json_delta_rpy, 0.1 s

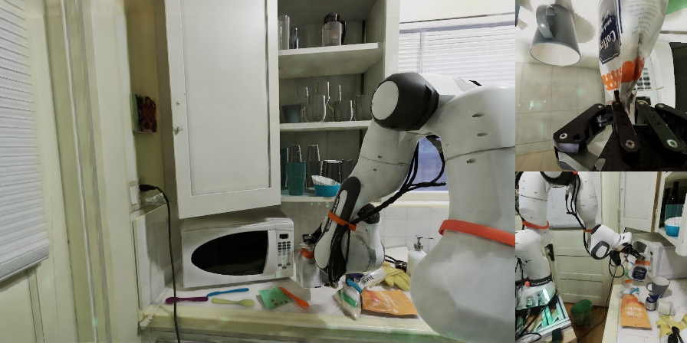R 569 -176 207, 82 -20 -54, 27 96 5, 13. Camera -74 448 563, 85 -52 -9, -53 -85 -2

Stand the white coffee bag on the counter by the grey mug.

{"arm": {"grip": 0.00}}
